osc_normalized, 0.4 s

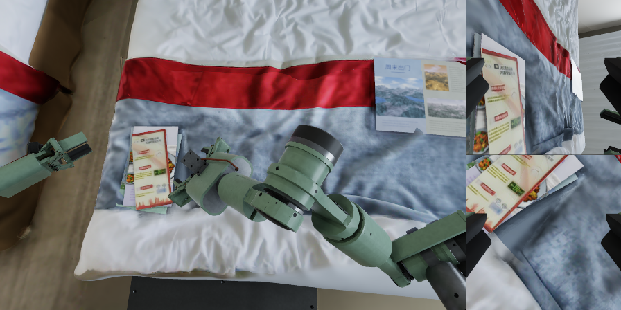R 440 57 147, 32 47 -82, 82 -58 -1, 74. L 494 315 115, 64 -71 -29, 1 -38 93, 75. Camera 302 -70 734, 27 7 -96, 7 -100 -6

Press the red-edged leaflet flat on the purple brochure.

done
